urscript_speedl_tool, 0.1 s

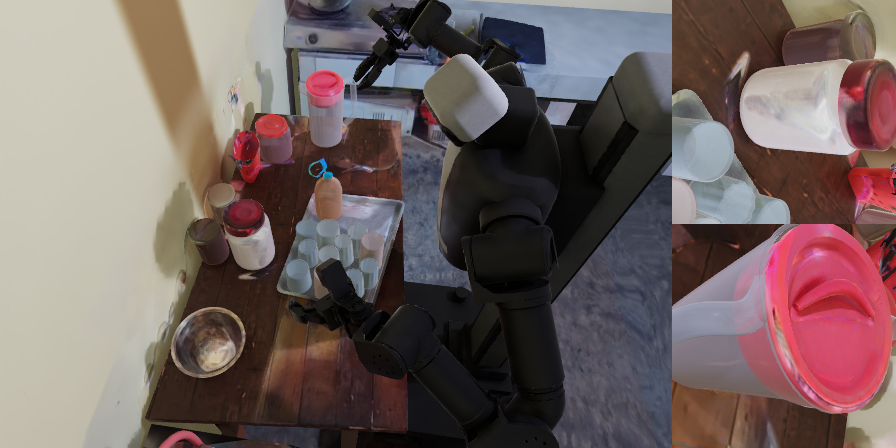R 72 959 1309, -66 69 -32, -28 17 94, 44. L -66 962 531, -49 57 66, 80 0 60, 92. Camera 1150, 0 80 60, 100 0 0

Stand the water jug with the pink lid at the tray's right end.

speedl(in_tool([0.000, 0.002, 0.091, 0.00, 0.00, 0.00]), a=5) # right
rq_move(132) # right
speedl(in_tool([-0.062, -0.089, -0.075, 0.20, 0.01, -0.18]), a=5) # left
rq_move(0) # left
